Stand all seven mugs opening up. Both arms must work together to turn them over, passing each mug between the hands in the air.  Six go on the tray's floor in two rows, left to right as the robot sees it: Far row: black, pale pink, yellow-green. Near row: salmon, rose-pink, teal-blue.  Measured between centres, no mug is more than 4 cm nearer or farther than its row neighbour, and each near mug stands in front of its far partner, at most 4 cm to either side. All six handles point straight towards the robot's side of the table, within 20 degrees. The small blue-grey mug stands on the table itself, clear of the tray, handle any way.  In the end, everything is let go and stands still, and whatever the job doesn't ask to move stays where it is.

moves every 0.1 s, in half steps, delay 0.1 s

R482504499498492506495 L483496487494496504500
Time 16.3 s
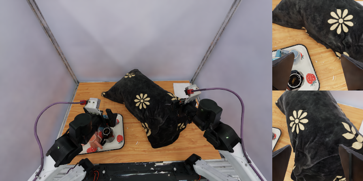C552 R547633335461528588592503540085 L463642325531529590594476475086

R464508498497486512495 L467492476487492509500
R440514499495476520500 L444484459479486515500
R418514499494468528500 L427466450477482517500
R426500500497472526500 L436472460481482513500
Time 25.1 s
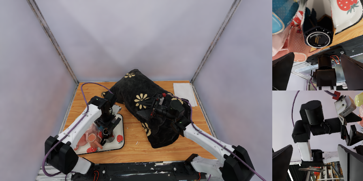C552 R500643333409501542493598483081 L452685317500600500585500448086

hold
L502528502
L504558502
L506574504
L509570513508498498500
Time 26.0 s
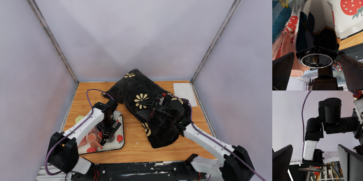C552 R500643333409501542493598483081 L451699315499600496585499448086

L509510519510498497460
L507506514508498498460
L507504512508498498460
L505502510506498498460
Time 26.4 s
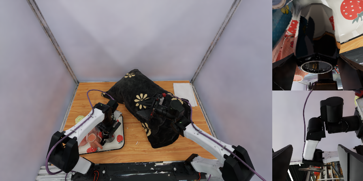C552 R500643333409501542493598483081 L451700315499600497585499448072

L503502510506498498460
L505502510506498498460
L505470510506498498490
L503440510506498500490
L505402510506496494490
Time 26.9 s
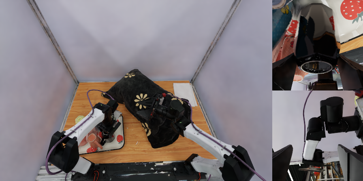C552 R500643333409501542493598483081 L451700315499600497585499448072

L505368512507492490490
L502374502503484476490
L499390488496476466490
L493408478490470457490
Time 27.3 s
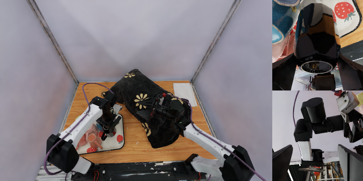C552 R500643333409501542493598483081 L453686320508600502587494452072

L499408478493470452490
L511402483499472448490
L517400485501472444490
L521398487503472442490
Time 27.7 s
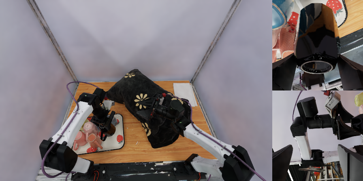C552 R500643333409501542493598483081 L451678319526597500591475468072

L525400489503472440490
L528400496503472440490
L534400500503472438490
L538400506505472438490
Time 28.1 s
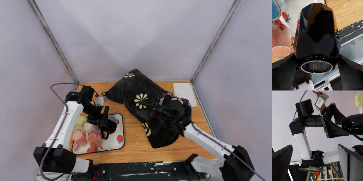C552 R500643333409501542493598483081 L451670320546589504588456482072

L541402512506470436490
L545402519506470436490
L547400525506470434490
L550402533508468434490
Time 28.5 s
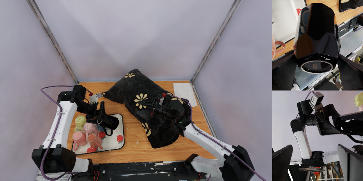C552 R500643333409501542493598483081 L453664322563577510578437497072

L550402541510468432490
L550404545512466433490
L548406545510468430490
L546406545510468430490
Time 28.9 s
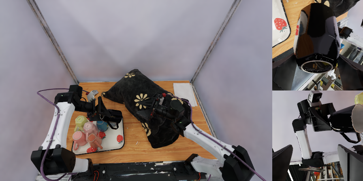C552 R500643333409501542493598483081 L458659328575562522562422510072

L543400548512468431490
L541396550514470431490
L539390550516470431490
L537384550518474431490
